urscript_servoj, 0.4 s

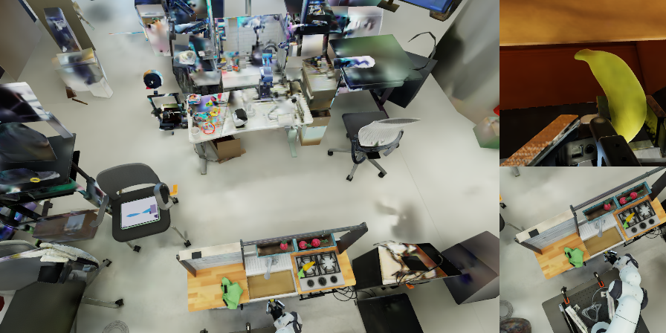R joints -48 99 4 -70 109 134 -160, 486 -298 -182, 78 19 -60, -16 98 11, 27. Camera 420 -136 1851, 50 -5 -86, -9 -100 0
servoj([-0.8456, 1.7213, 0.0698, -1.2230, 1.9040, 2.3365, -2.7962])
rq_move(174)

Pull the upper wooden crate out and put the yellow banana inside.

servoj([-0.7147, 1.7304, 0.0613, -1.1731, 2.0884, 2.5943, -2.6681])
rq_move(255)
